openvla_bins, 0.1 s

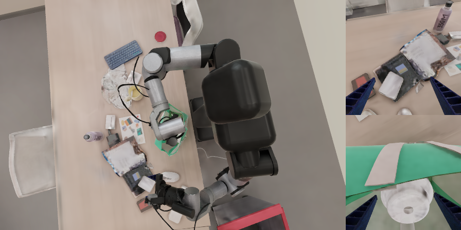R -3 84 897, -2 9 100, 25 -96 9, 103. L -137 396 834, -82 0 57, 7 -99 11, 103. Camera 1094, 0 -10 -100

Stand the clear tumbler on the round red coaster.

128 128 130 128 128 128 255 128 128 128 128 128 128 255
